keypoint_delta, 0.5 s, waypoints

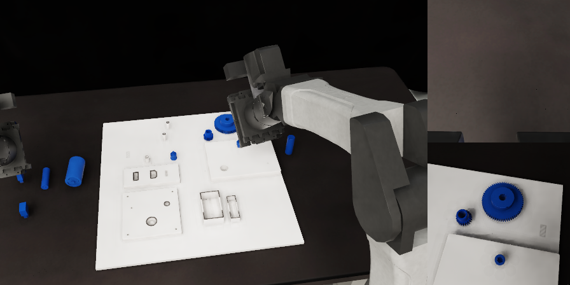R 77 620 610, -22 77 60, 94 0 34, 32. L -400 668 575, -20 70 69, 96 0 28, 7. Camera 706, 0 71 70, 100 0 0

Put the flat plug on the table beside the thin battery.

R499500500501500500501500499 L500508495494502497507502501
